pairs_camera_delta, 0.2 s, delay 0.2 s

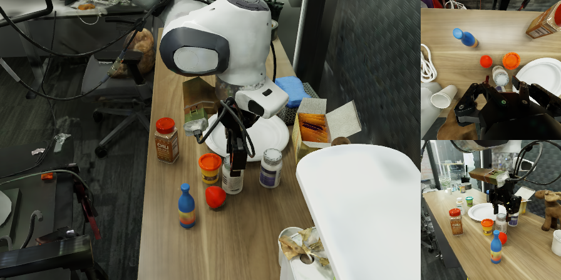R 48 46 799, -3 76 65, -8 -65 76, 62. Camera 635, -1 -76 -65

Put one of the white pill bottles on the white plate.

position x=+0 y=+0 z=+2 rotation rx=+0.1 ry=+1.0 rz=-1.1 grip=-1
